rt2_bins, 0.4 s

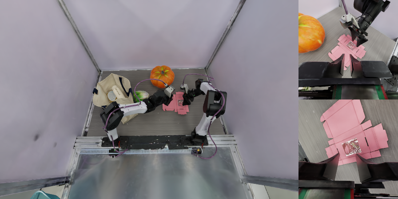R 323 -271 44, 6 65 -76, 88 -40 -27, 59. L 293 -137 162, 56 -75 -35, -78 -62 9, 19. Camera -170 16 951, 50 2 -87, -1 -100 -3

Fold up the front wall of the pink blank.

0 128 125 128 123 139 104 99 124 103 102 135 127 117 221
